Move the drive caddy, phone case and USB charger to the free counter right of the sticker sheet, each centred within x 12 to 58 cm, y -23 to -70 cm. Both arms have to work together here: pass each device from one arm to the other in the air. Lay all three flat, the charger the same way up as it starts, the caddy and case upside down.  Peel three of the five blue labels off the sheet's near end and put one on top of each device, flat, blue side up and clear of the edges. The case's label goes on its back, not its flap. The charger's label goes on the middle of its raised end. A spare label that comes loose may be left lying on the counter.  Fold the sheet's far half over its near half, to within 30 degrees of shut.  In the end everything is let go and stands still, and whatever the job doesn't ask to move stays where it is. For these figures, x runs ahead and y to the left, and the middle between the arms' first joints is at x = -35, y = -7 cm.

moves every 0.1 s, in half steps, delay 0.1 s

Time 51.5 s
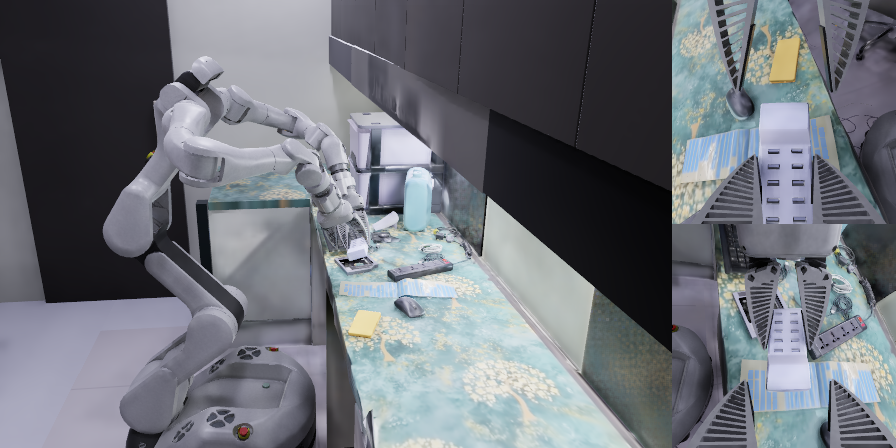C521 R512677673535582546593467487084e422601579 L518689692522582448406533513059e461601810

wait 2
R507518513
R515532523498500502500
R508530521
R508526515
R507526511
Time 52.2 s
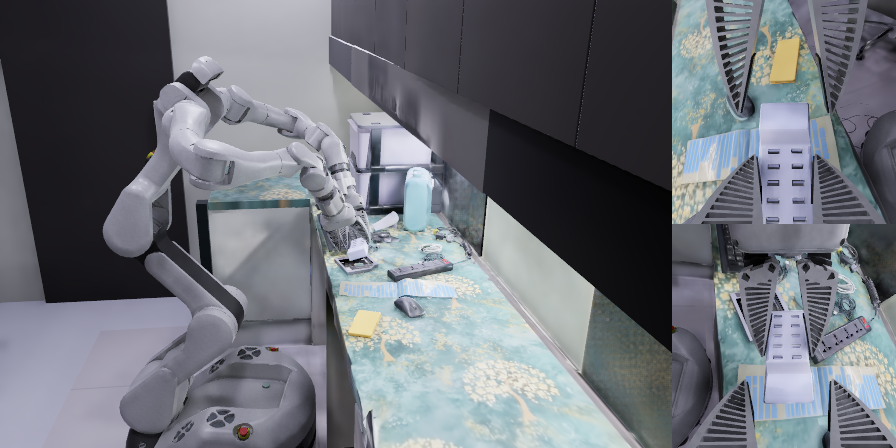C521 R515682678534582546594468487084e426603581 L518689692522582448407533513059e462600810

R507524509
R509520505
R506512499
R506510499
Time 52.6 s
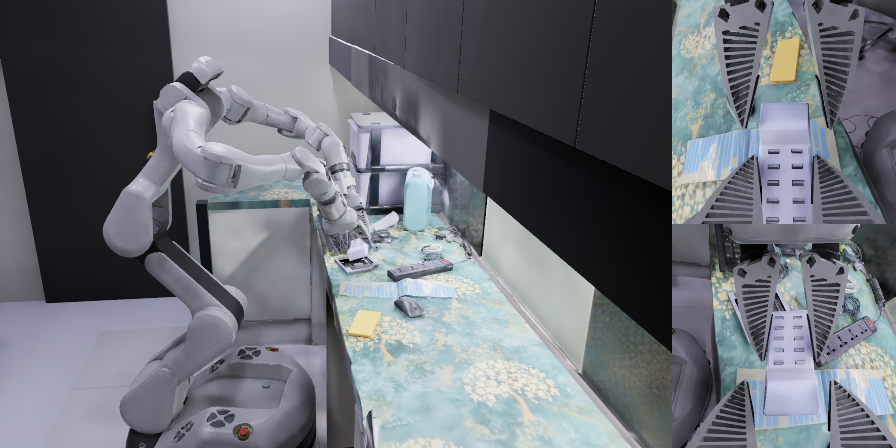C521 R515685679534582546594468487084e428604583 L518689692522582448407533513059e462600810

R506510501
R506512501
R506512501
R506512501
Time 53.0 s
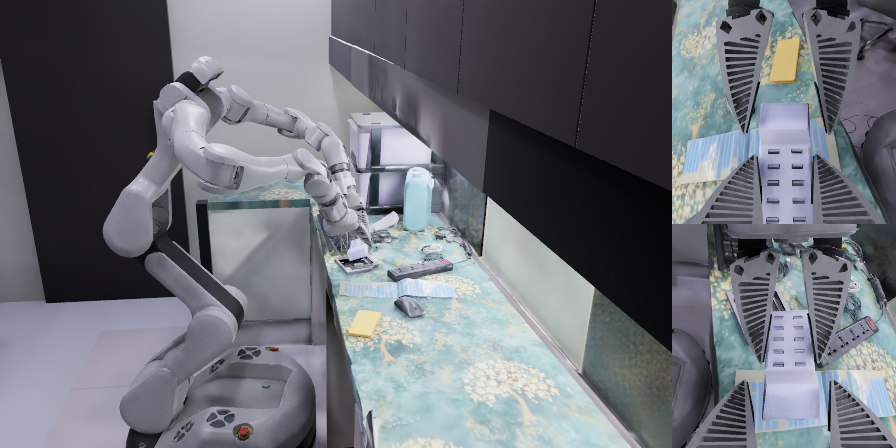C521 R516687680534582546594468487084e429605583 L518689692522582448407533513059e462600810

R504512500
R504508498
R504504498
R502500498498498500463
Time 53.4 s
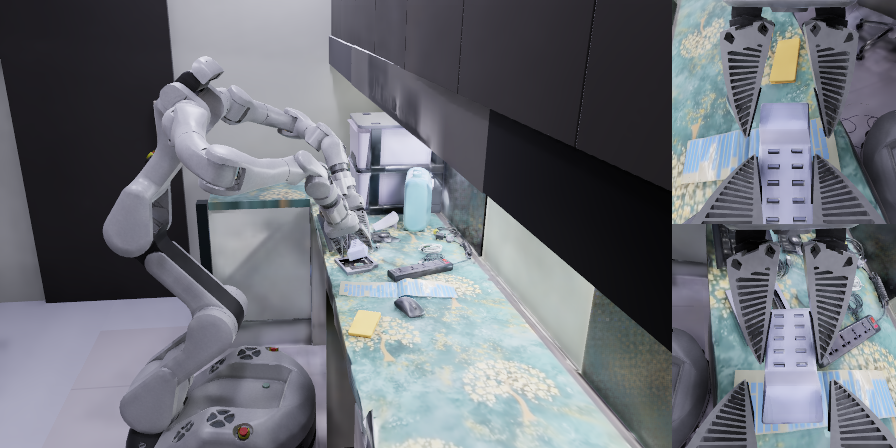C521 R517688680534582546594468487084e430606584 L518689692522582448407533513059e462601810

R502500498498498500463
R502500500500500498483
R502500500500500498484
R500500500500500500484
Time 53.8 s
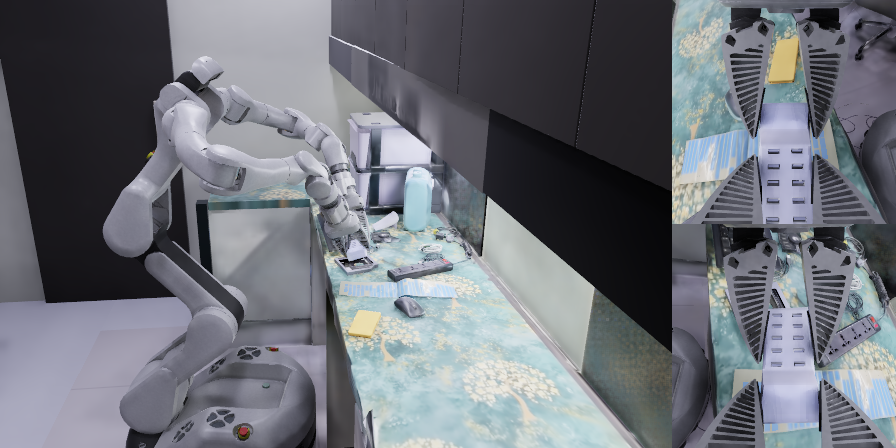C521 R517688680534582545594468487063e430606584 L517689692522583448406533513059e462601809

R500500500500500500484
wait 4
L500500500500500498517
L500500500500500498517
L498502502502500500513
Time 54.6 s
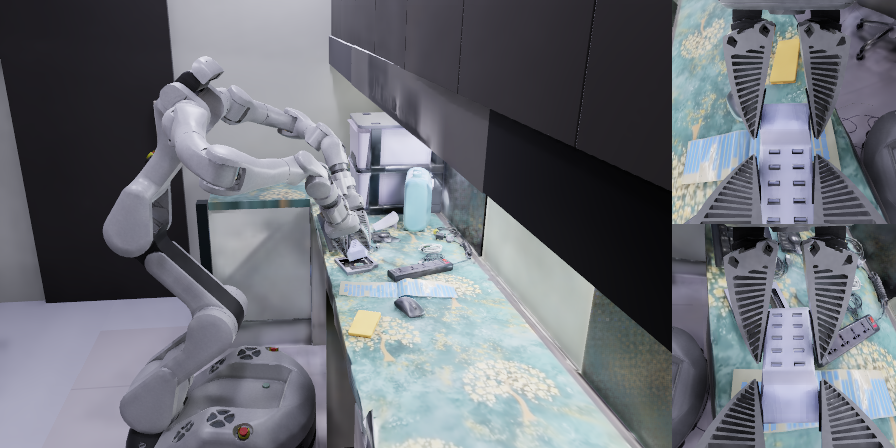C521 R517688680534582545594468488063e430606584 L518689691523582448407534513072e462601809

L496504502
L496504500
hold
hold
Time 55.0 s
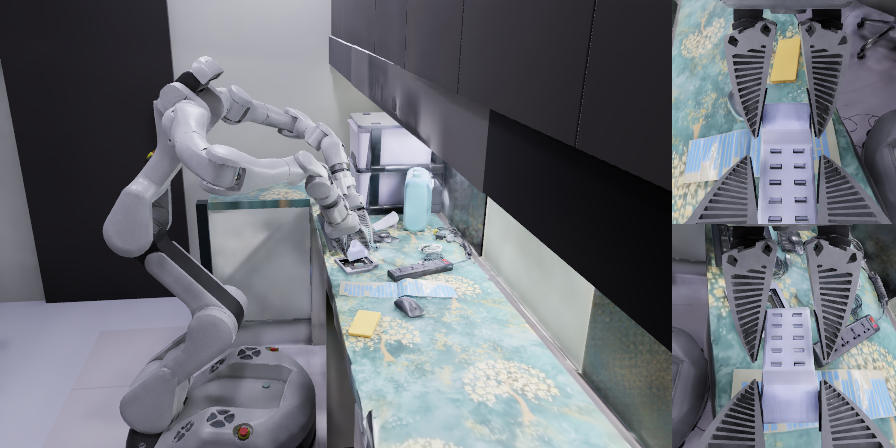C521 R517688680534582545594468488063e429606583 L518689692523583448407534513073e461600810

R502498482500502500490 L493484513
R506496463500504500490 L489466527502504500500
R525490449502514502490 L492478533508512499484
R542486441504524502490 L497494528512520499484
R536486458502518502490 L506496515510514499492
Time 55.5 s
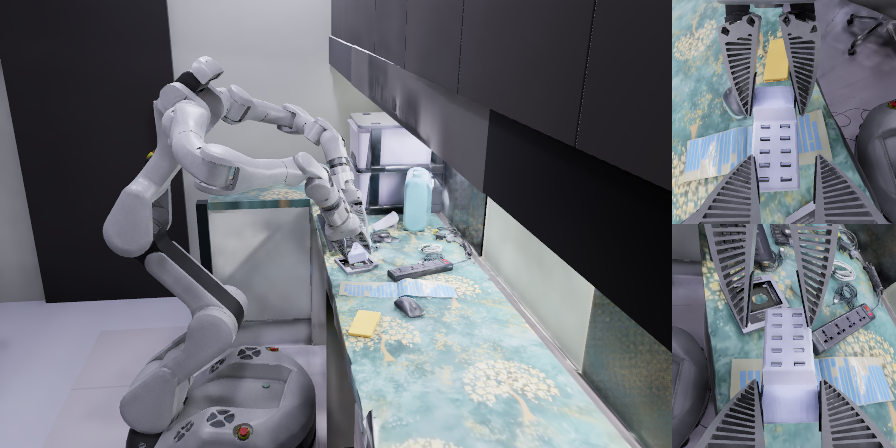C521 R520687672537582544593470479063e427605582 L515686697518585451408532523055e461596812

R535490456502518502490 L509496513510512497500
R544484447504524504490 L504504516512518499500
R541486451502522502490 L505502511508516499500
R541486453502522502490 L509504509510516497500
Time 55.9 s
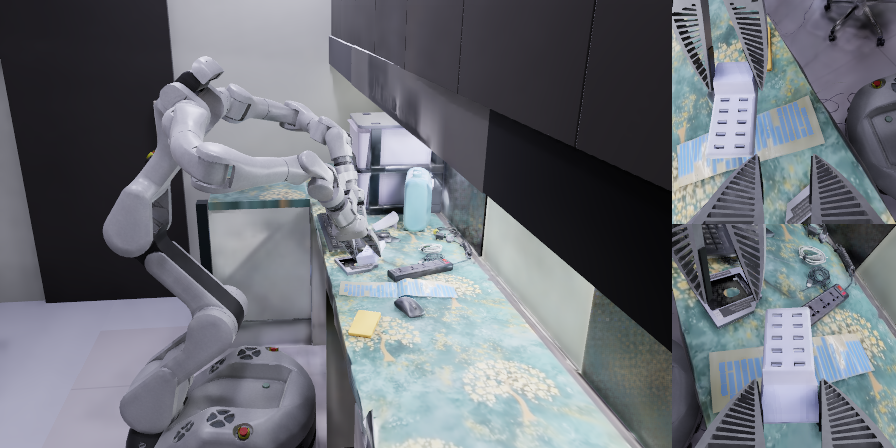C521 R526686663540582540590473466063e426604581 L516687700514588455411531534055e463593810

R549482448504526502490 L505514511514522498500
R549482448504524502490 L507508507512520499500
R545486449504528504490e504510504 L509510509514522496500
R550488442506534503490e509512507 L505516513518528496500
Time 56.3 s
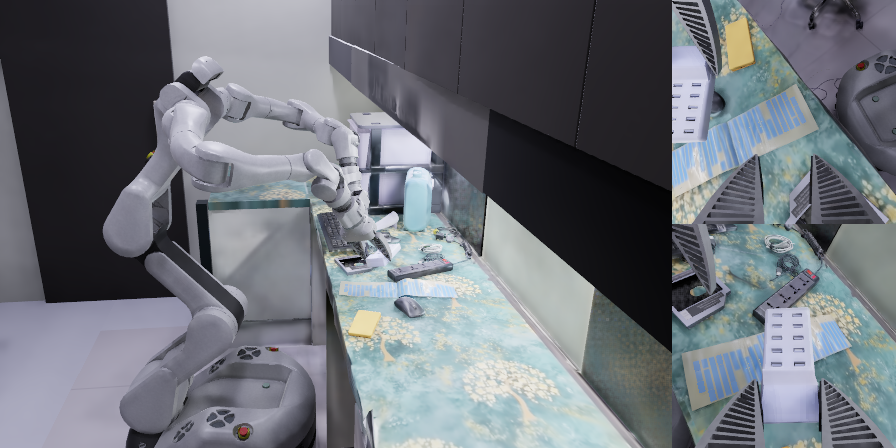C521 R536682653547581535581476446063e427604582 L517691704508593465419527553055e467592806

R520510462505522506490 L507508507510518499500
R518508464502524504490 L507508507510520499500
R529504457504532504490 L506520515518526498500
R525514449507536505490 L508520515520532498500
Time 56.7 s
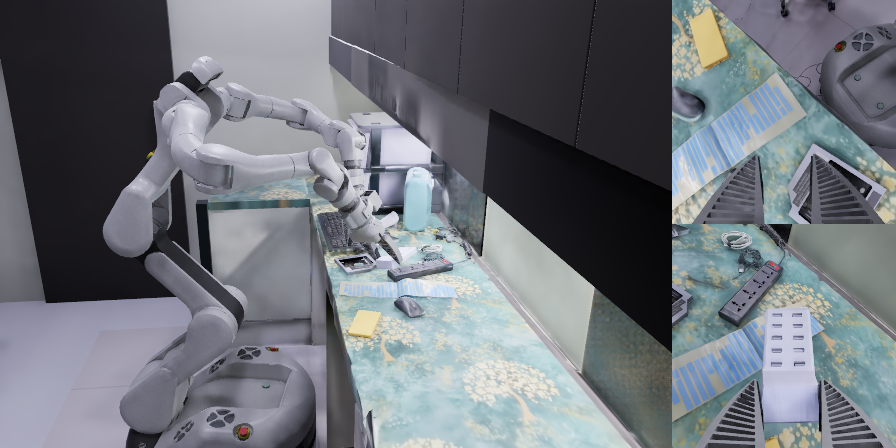C521 R541683644551582528569481430063e428606583 L517695707503597474430521568055e472589801

R517520454507538507490 L507516513518532498500e533466456
R510528459507538507490 L507518513520532498500e533460454
R506530463507536505490 L521506510517530494500
R502532464507536505490 L515512512518532496500
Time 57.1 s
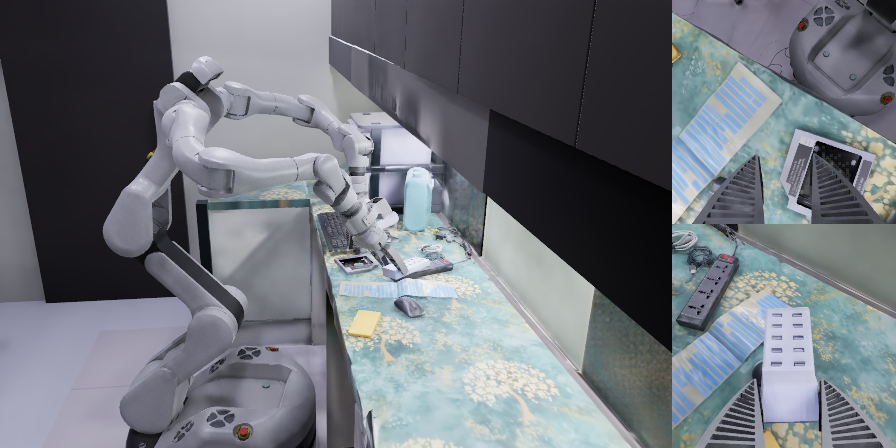C521 R543688637553583519551487415063e429609584 L519699710500599486445512583055e477586793

R504532463507536505490e502534514 L508518515520532498500
R508528465509538505490e504536516 L506520515520532498500e526466443
R494546466507538509490 L505520513520532498500e526462439
R501538468507536507490 L516496498510518495500
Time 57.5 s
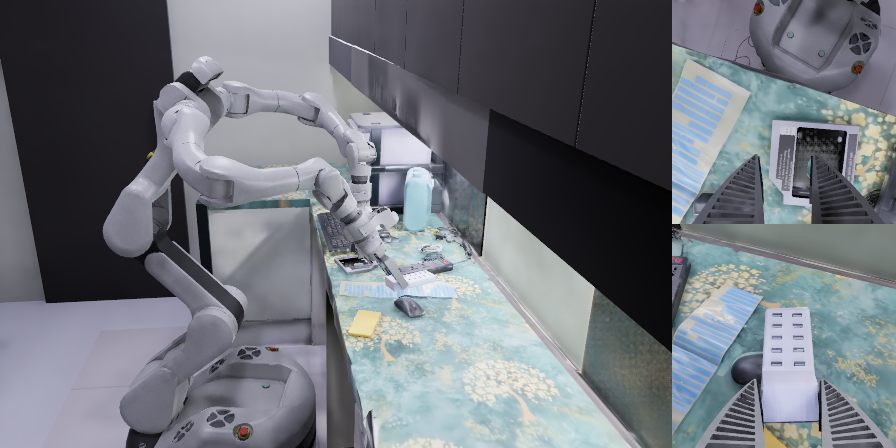C521 R543694630553584508526493404063e429614586 L519705715499600501465499594055e481583784

R509526469509536505490 L509494493502506498500
R509530469508536503490 Le504472485
R509536471506534503490 Le504464481
R507544475506528503490 L511486491
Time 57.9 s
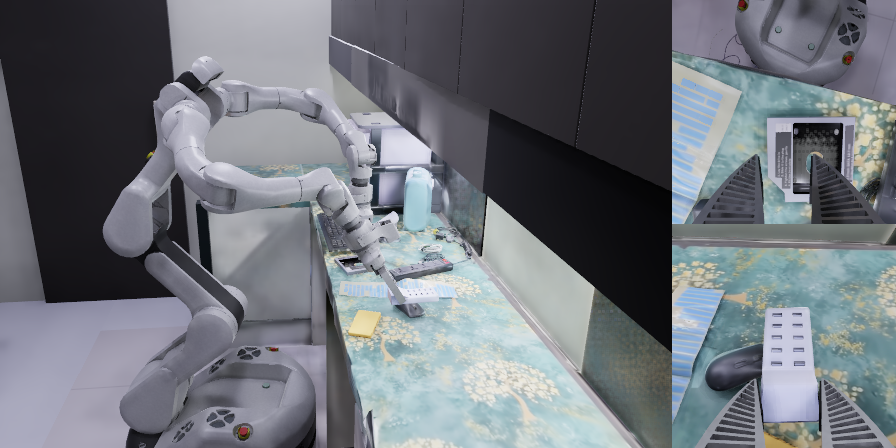C521 R543701623551586499502498400063e430618589 L519705715500600503468497595055e482579780

R508546481506522503490 L507490493
R503530490504512502490
R502526496502508502490 L498504504e502466480
R501530494502508502490 Le503460475
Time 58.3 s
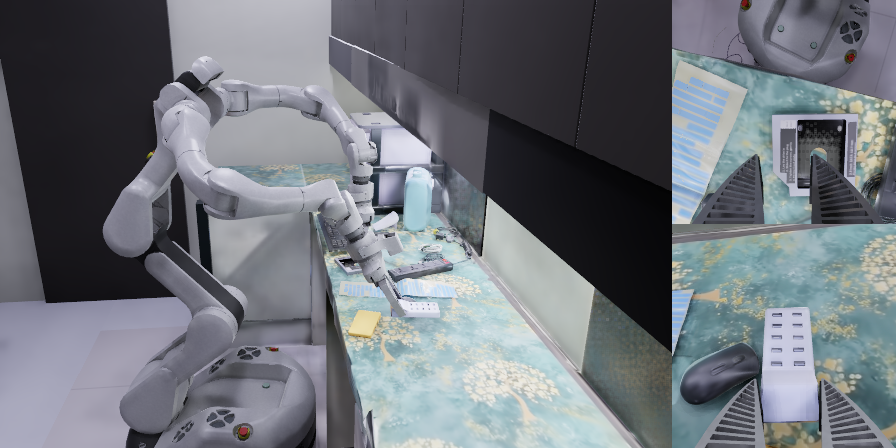C521 R544708620549587496490501400063e430622591 L519705715500600503468497595055e483575778

R501532494502508500490 L513486493
R502526496500506500490
R502522496 L496504504
R502516496 L496504504e502472480
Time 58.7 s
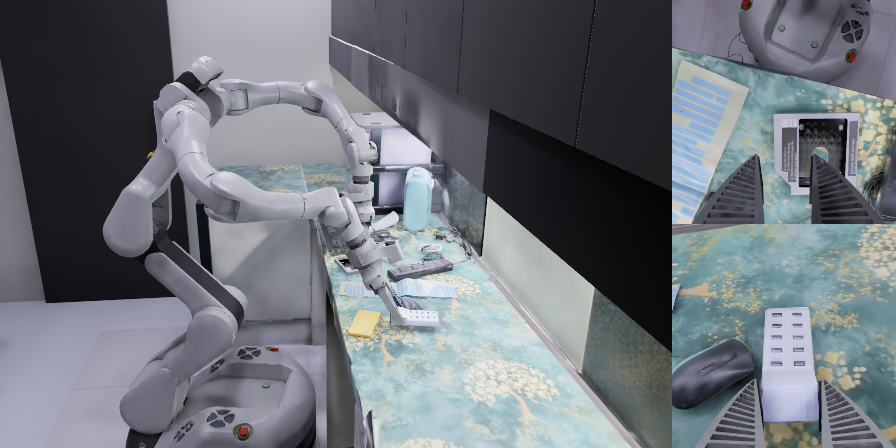C521 R544713620549587495487501401063e430624593 L520704715500600503467498594055e483572776

R502514498 Le502468478
R502512498 L510490495
R504512498
R504512498 L496504502
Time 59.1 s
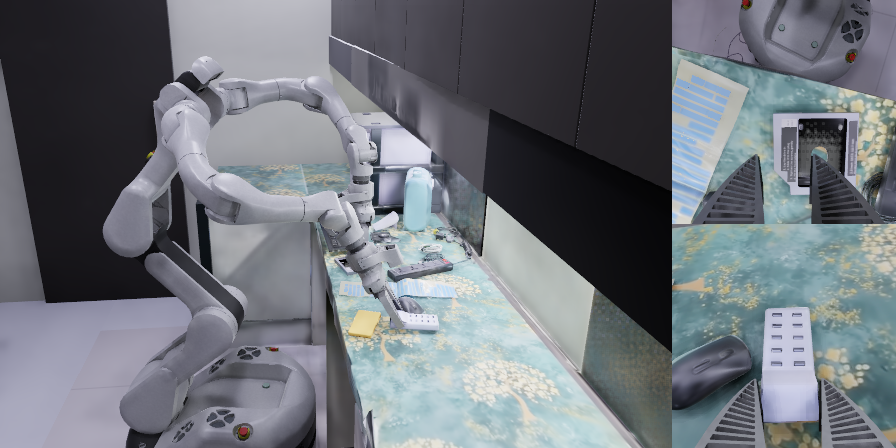C521 R544716620549587495487501401063e430625593 L520704714501600502467498595055e483569774

R504510498 L496504502
R502506498 Le500478484
Le500480486
L506492495
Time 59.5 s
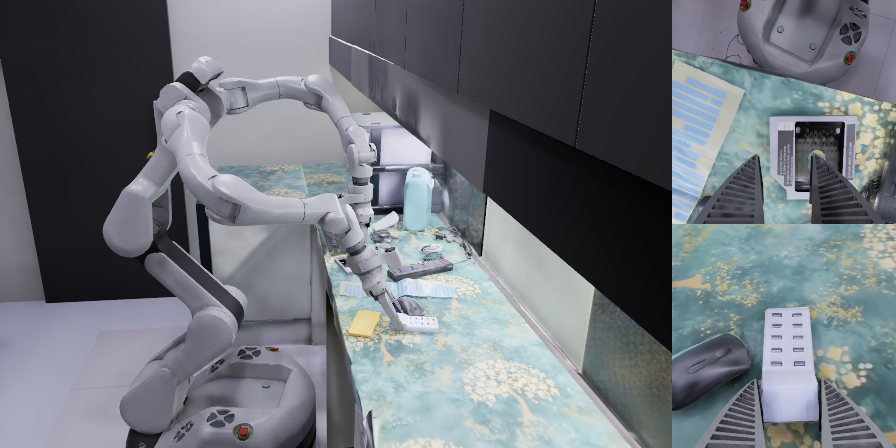C521 R544717620549587495487501401063e430625594 L520704714501600502467498595055e483568773

R504500498
R504500498 L496504504
L498504504
hold
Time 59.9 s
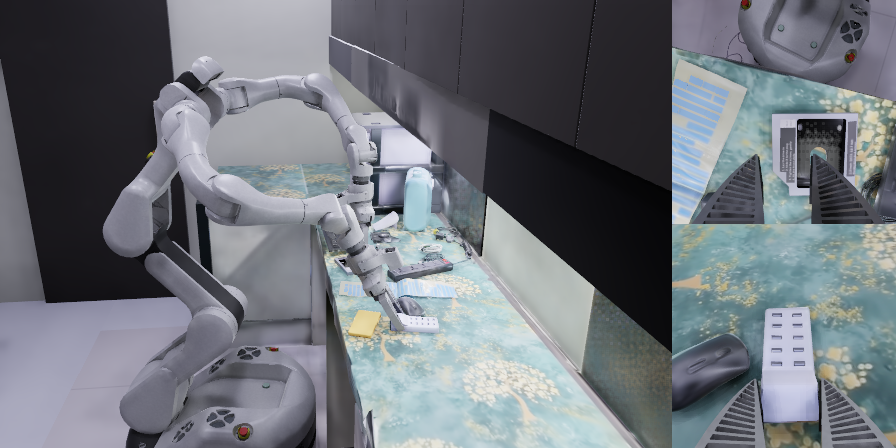C521 R544717620549587495487501401063e430625594 L520704714500600502467498594055e483567772

hold
hold
hold
hold
R500500500500500500515 L500524500
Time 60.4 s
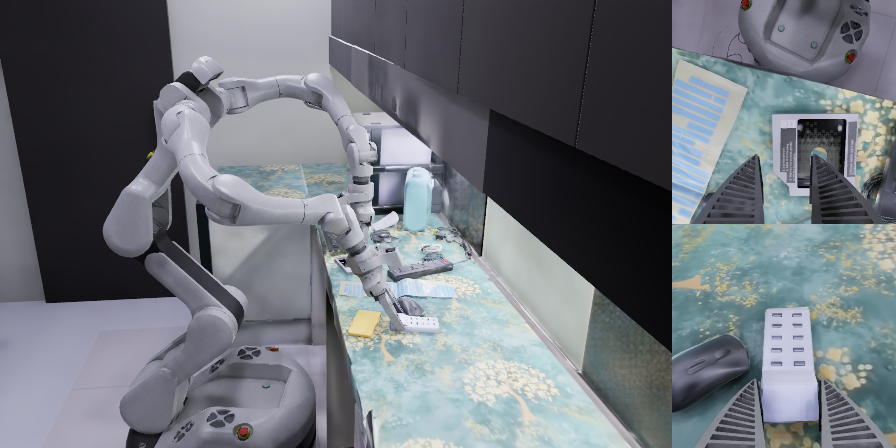C521 R544717620549587495487501401063e430625594 L520704714500600502467498594055e483568771

R500500500500500500515 L498550500
R500500500500500500512 L494560503
L496554500
R498482500 L498542500
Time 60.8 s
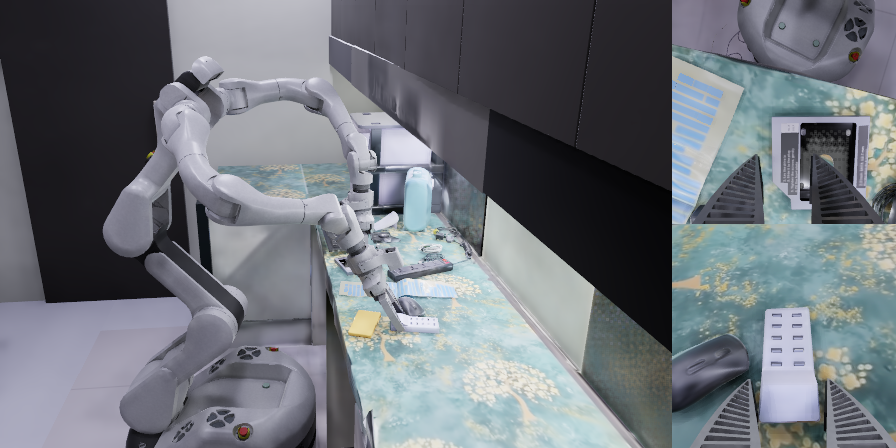C521 R544717620549587495487501401075e430625593 L520713714500600502467498594055e484572770

R496468500 L496530502
R498462502 L498522502
R500472502 L500514502
R500476502 L498508502
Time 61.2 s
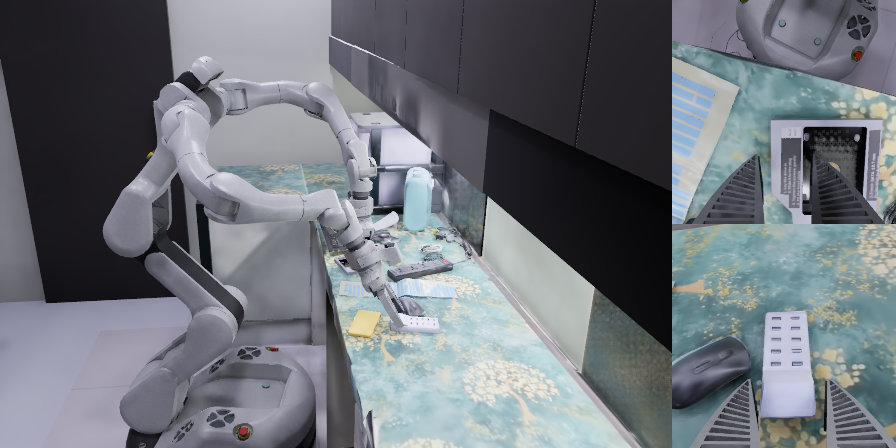C521 R543712620549587494487501401075e430624592 L520717714500600502467498594055e485575768

R498476502 L498506502
R500474502 L500504502
R500478502 L500504502
R500480502 L500504502
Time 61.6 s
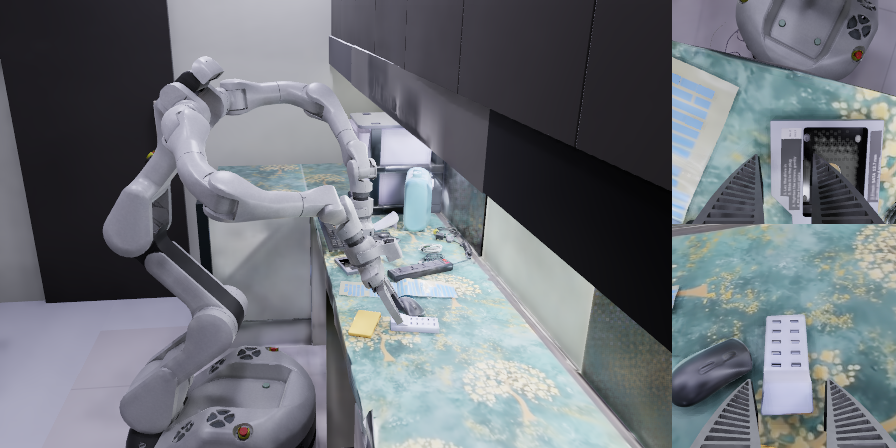C521 R543710620549587494487501401075e429623591 L520717714500600502467498594055e485575768

R500480504
R500480504
R500480502
R500484502
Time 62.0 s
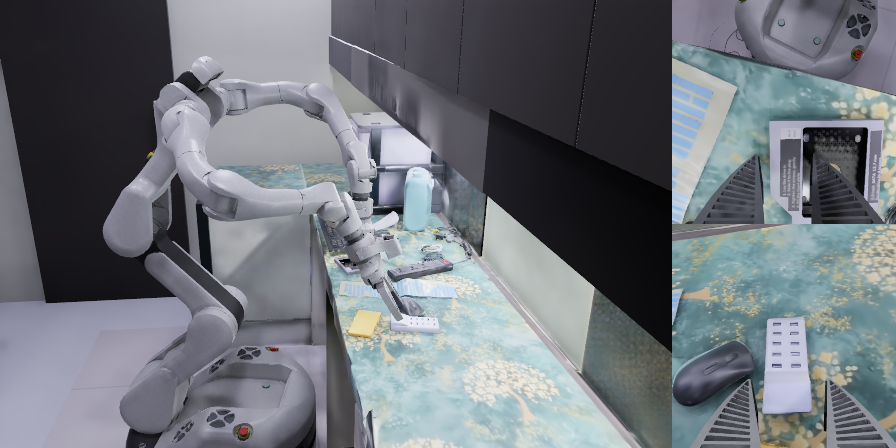C521 R543708620549587494487501401075e429622591 L520718714500600502467498594055e485575768

R502488502 L500500500500500500463
R502492504 L500500500500500500463
R502492504 L500500500500500500482
R502492504e504488496 L500500500500500500485
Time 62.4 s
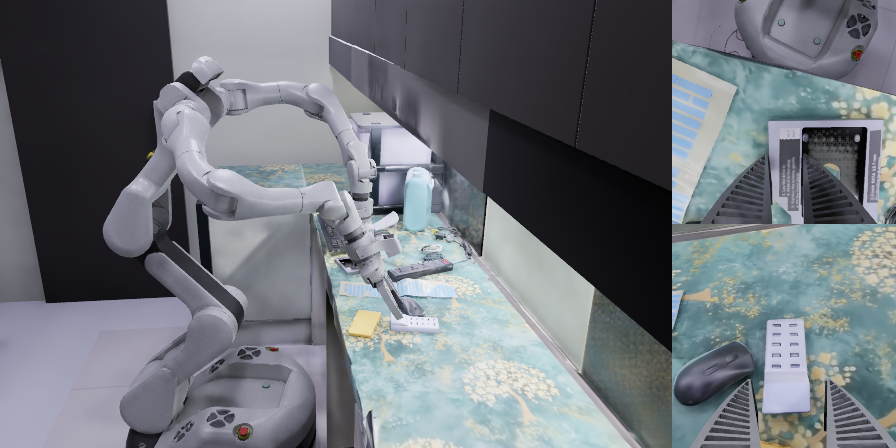C521 R543707620549587494487501401075e429621591 L520718714500600502467498594034e485575768

R502492504e504488496 L500500500500500500485
R504490502 L500500500500500500485
hold
hold
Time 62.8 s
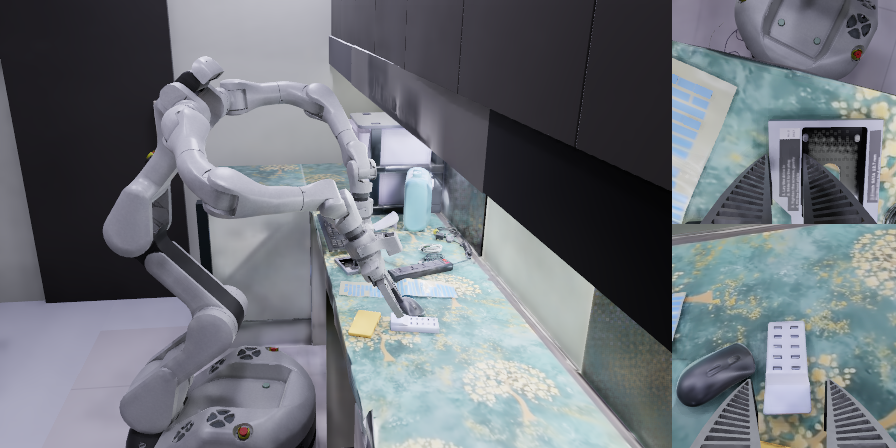C521 R543706620549587494487501401075e430620590 L520718714500600502467498594034e485575768

hold
hold
hold
hold
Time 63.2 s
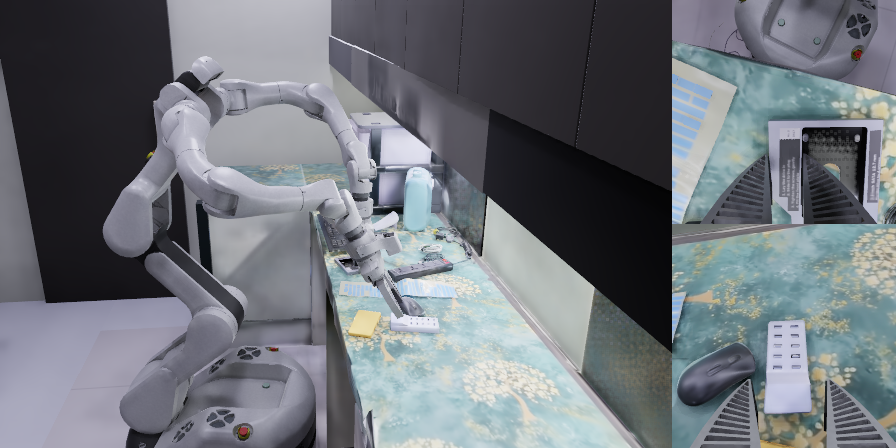C521 R543706620549587495487501401075e430620590 L520718714500600502467498594034e484574769

hold
L500472498498500498490
L502446496494502499490
L509434491483502496490
L508436483475504495490
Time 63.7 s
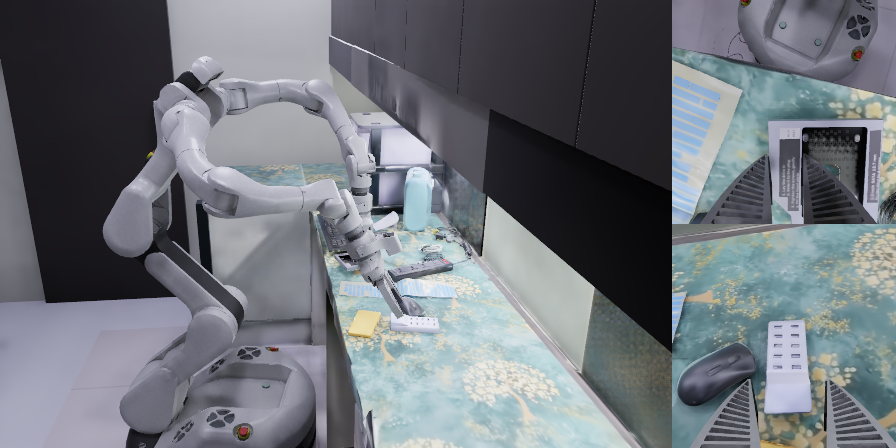C521 R543706620549587495487501401075e428620589 L520711713501600497469503595034e483571773

R478496519503500490475 L510444483475504495490
R458492539506502479475 L512452485477502494490
R440500539506502477489 L510456485477502494490
R436502539506502477500 L510456485477504494490
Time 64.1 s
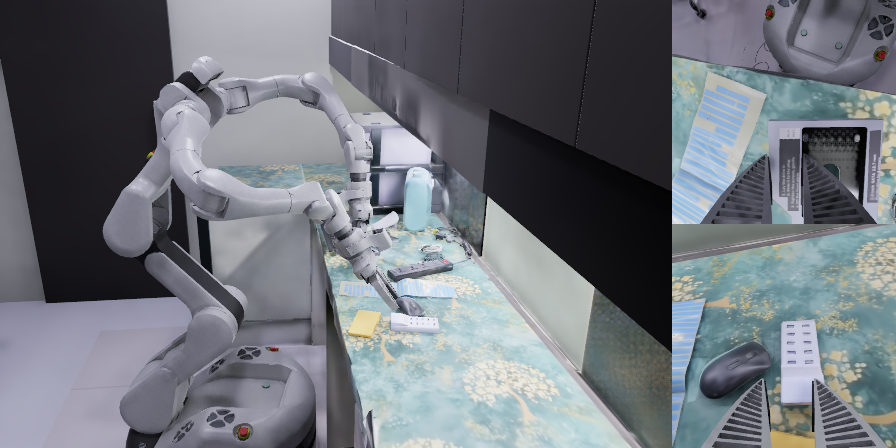C521 R537704627559580498487507401048e419620586 L521702709505598480472520594034e479567785

R436502541506500477500 L510458483475504495490
R436502543506500479500 L510458481473504495490e474510557
R432506544508500479500 L508460483473504495490e474514555
R434502543508502479500 L501472488475504497490
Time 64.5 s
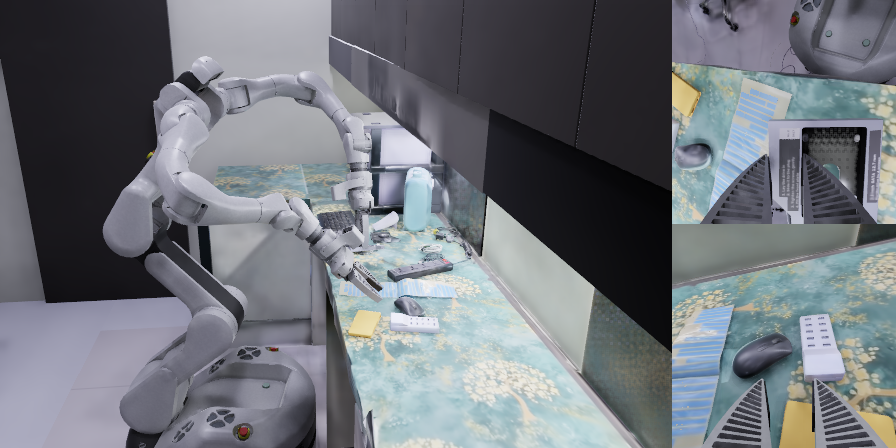C521 R526702637574567501489514402048e403621582 L523693704508592460478540589034e474568796

R431504546508502479500 L502470484475504495490
R435502549508500479500 L504470481473504495490
R435504549508500479500 L504472481473504495490
R439502549506502479500e442542522 L506474485475504497490
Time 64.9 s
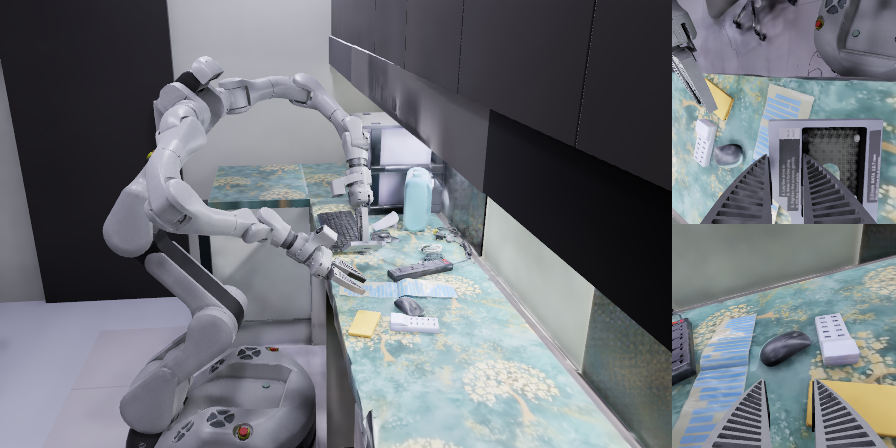C521 R515699647585552504492520402048e391625584 L524687699509582444483557581034e471571802

R444502556508502479500e441554533 L506476485474504497490
R440512563510502481500 L508480483473504495490
R452508556508502481500 L504484485475504495490
R462504560508500479500 L504486485475504497490
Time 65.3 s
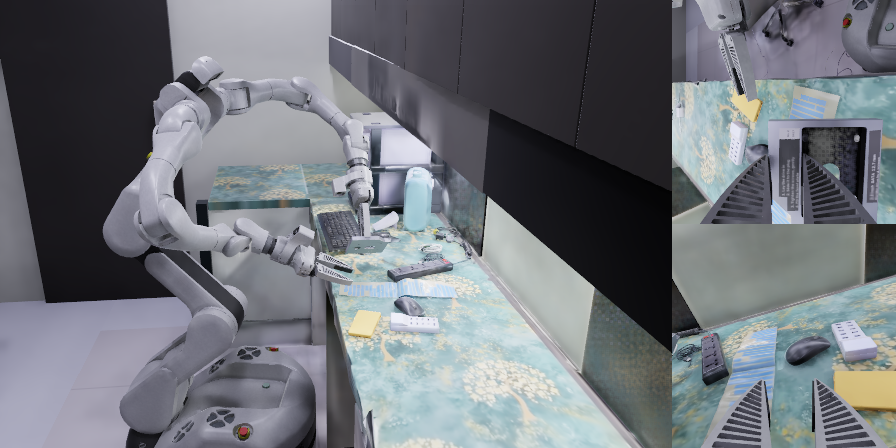C521 R507698659593537506496527404048e382635591 L525682695510570429489571569034e469575804

R471498566508502477500 L506486485474504497490
R474500561508502481500e447560570 L504488485475504497490e498534504
R481498564508502481500e442560581 L502490484477504496490e500536502
R478504571508502481500 L500496486475504497490
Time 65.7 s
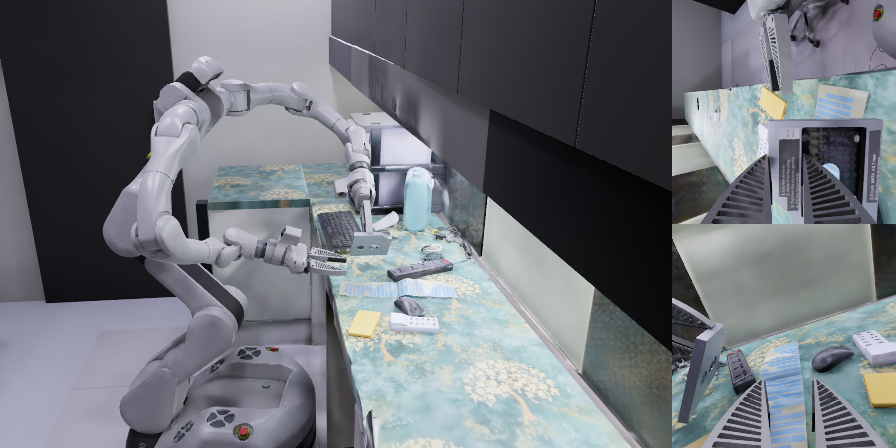C521 R504695670597522507500531405048e377645602 L526679692509558419494582557034e469580805

R485500568508500481500 L500494486477504496490
R493498543505500489500e467530564 L499498490486502500490
R496498535503502492500e463522562 L501496490488502499490
R490506537501500492500 L503492490488502497490
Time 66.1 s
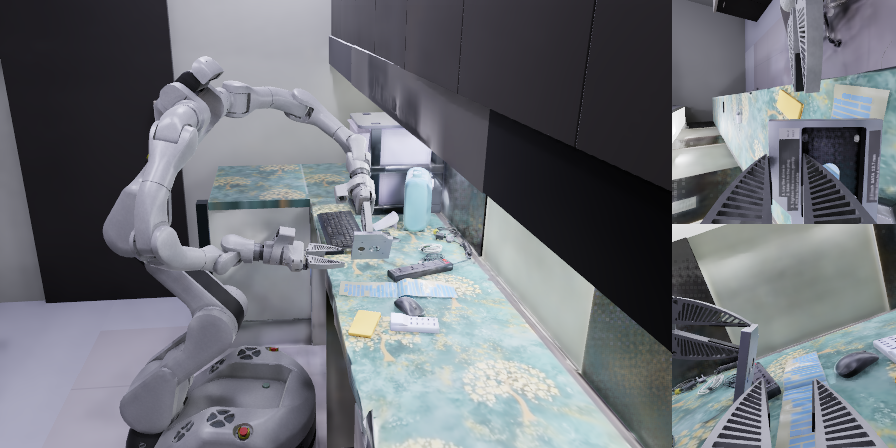C521 R504694680599511507503534406048e371652615 L527678690509547412496588547034e470585803

R494502535503500492500 L501494490488502497490
R499498526503502492500e482514552 L501494492490502499490
R499498524501500494500e477512551 L501496492492502499490
R494504519502500496500 L501494494494502499490
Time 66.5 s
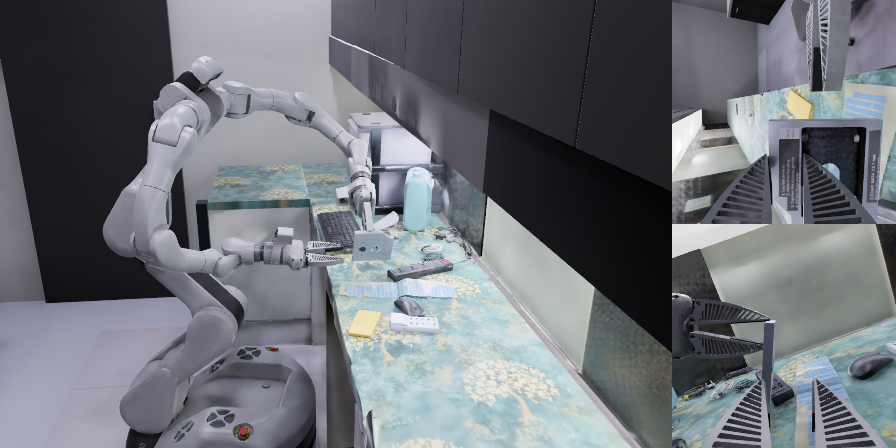C521 R504693686600505508505536407048e368656625 L527677688508540409499592540034e471587802

R494504515 L501496494
R497500510500502498500 L503494494496500498490
R497500512500502496500 L504492496
R497500510e489504529 L504496498496500498490
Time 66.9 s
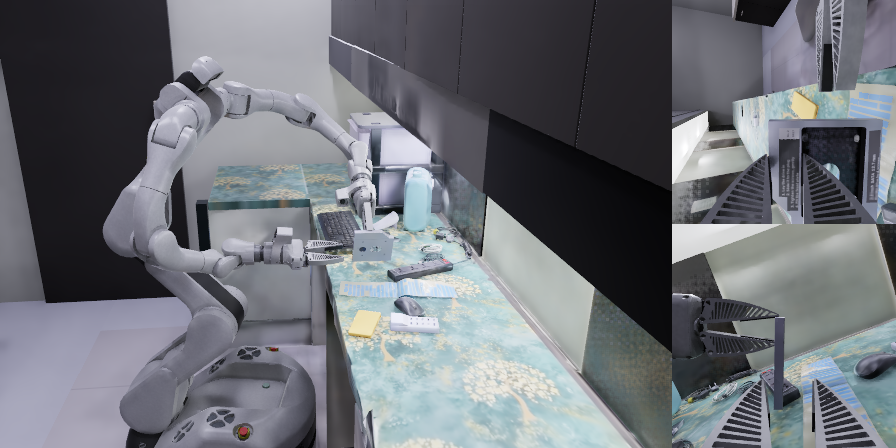C521 R504693688600503507505537407048e367657629 L527677687507538408499592538034e472589801

R497500512500500496500e487502528 L506494495494500499490
R495506509 L504496496
R496504502 L502496498
L500496498
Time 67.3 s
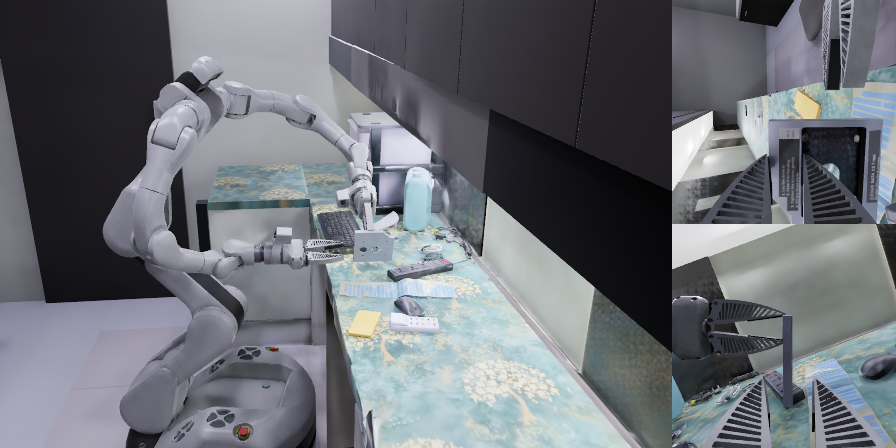C521 R504693690600501507506537407048e366657633 L527676687507536407499593536034e472589800

L502496498
L502496498
hold
hold
hold
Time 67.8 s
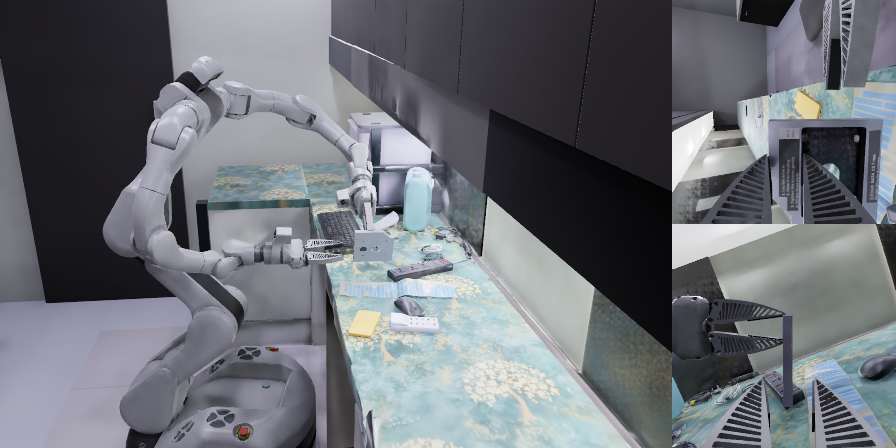C521 R504693690600501507506537407048e366658633 L527676687507536407500593536034e472589800

hold
R520502502
R538504502
R538502500
R534500500
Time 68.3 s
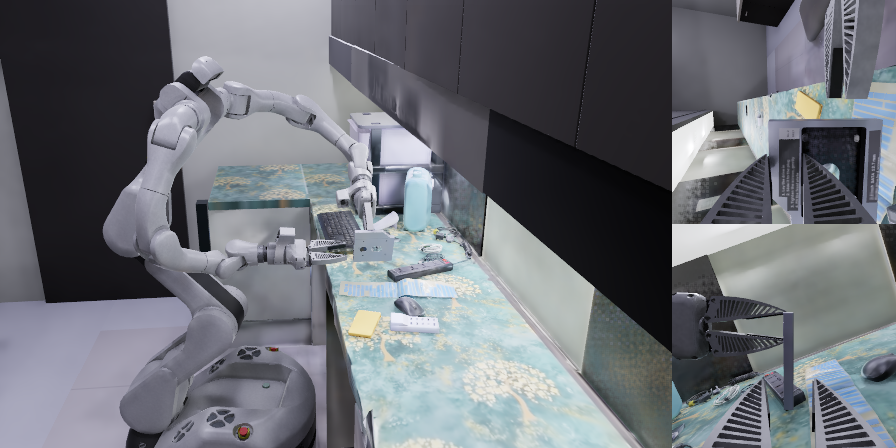C521 R508693691600501507506536407048e368658634 L527676687507536407500593536034e472589800

R532500501
R530500499
R526500499
R516502498
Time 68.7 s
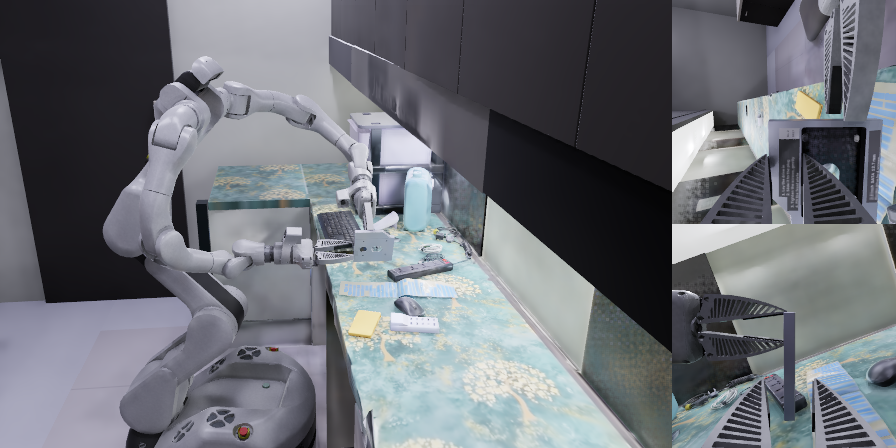C521 R513693691600501507506536407048e371659636 L527676687507536407500593536034e472589800

R514500498e503502510
R516502498
R512506501
R512508501
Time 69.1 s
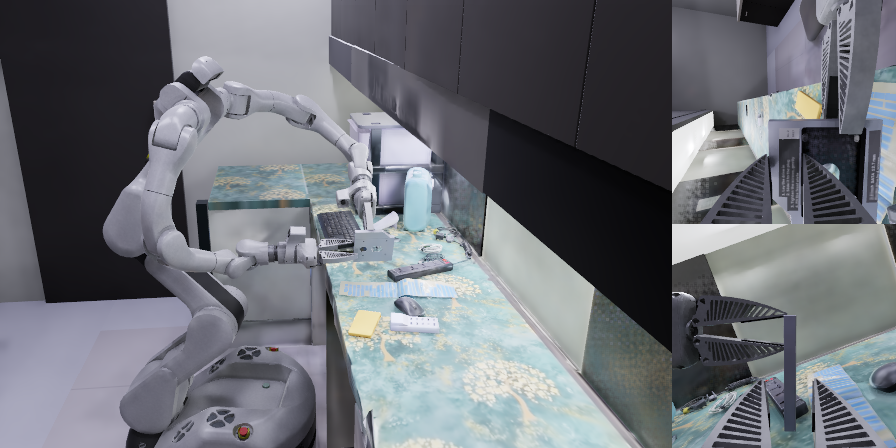C521 R515693691600500507506536407048e372660637 L527676687507536407500593536034e472589800

R516504498
R514500498
R510500499
R506500499
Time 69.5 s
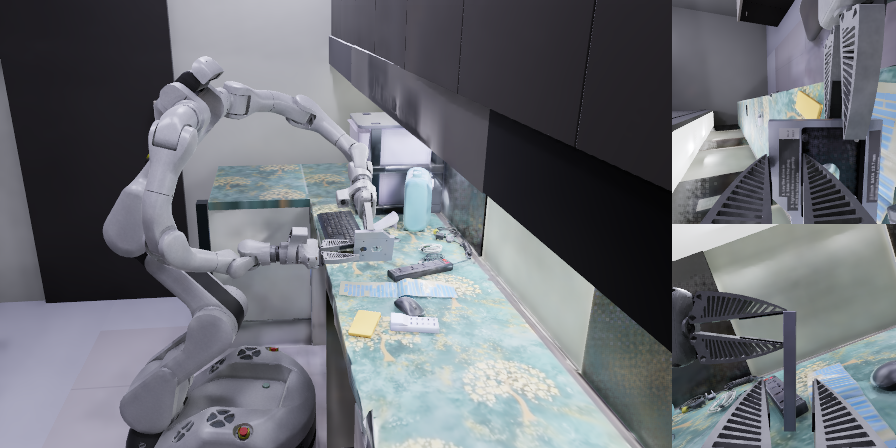C521 R516693691600501507506536407048e373660637 L527676687507536407500593536034e472589800

R506502497500500500460
R506502497500500500460
R506500497500500500470
R504498500500500500488
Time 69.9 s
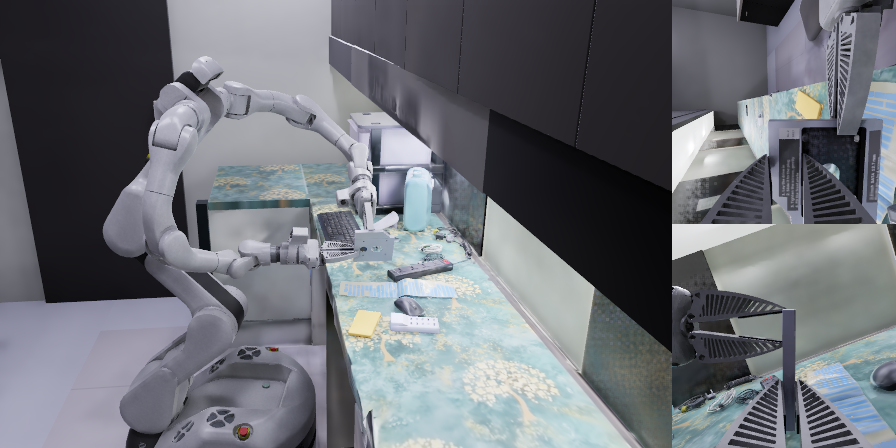C521 R517693691600501507506536407013e373660637 L527676687508536407500593536034e472589800

R502498500500500500488
R502500500500500500488
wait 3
L496502502
L496502502
L496502500
L496502500
L498502500
L496502500500500500523
L496502500500500500523
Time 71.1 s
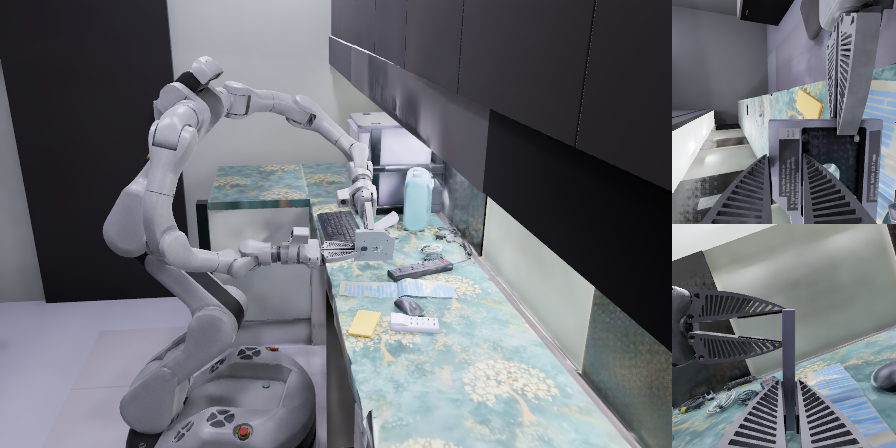C521 R517693691600501507506536407012e374660637 L527675687508536407500593536038e472589800

L498504502500500500518
L502504504
L502504502
L500504500
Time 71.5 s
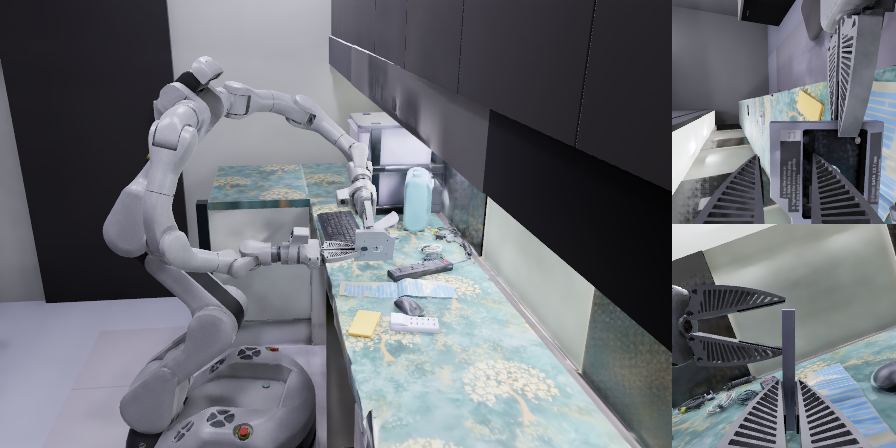C521 R517693691600501507506536407012e374660636 L527675687508535407500593535055e472589801

hold
R500504482496500502490 L500502518502498502500
R502506464494500503490 L500500536504496502500
R504500447484500504490 L506526521510490503460
R504498441477498507490 L514552498514484502460
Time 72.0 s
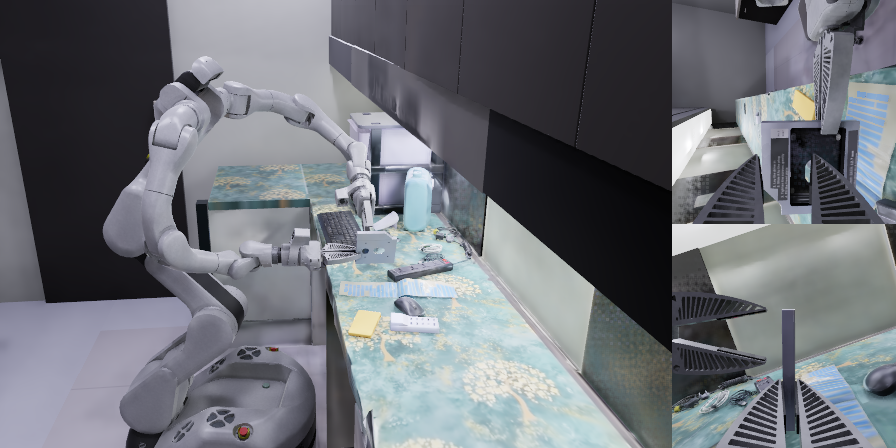C521 R519693683600503507506529404013e373658629 L528680690512541409496591541024e470589803

R501494439473498509490 L516562482516480502465
R502494441473498511490 L512568481517480504489
R500496460479498508490 L508548483511486505500
R500494462479498506490e486480465 L506550479511486505500e498526496
